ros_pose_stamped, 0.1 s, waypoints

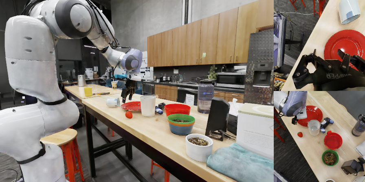R 533 31 79, -4 27 -96, 99 12 -1, 88. Camera -183 -482 289, 85 51 -16, 51 -86 -4
pose: {position: {x: 0.5335, y: 0.0313, z: 0.0789}, orientation: {x: -0.659, y: -0.740, z: -0.088, w: 0.104}}
gripper: {position: 0.0879}

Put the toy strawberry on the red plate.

pose: {position: {x: 0.4670, y: -0.0287, z: 0.0751}, orientation: {x: -0.718, y: -0.696, z: -0.011, w: 0.012}}
gripper: {position: 0.0882}
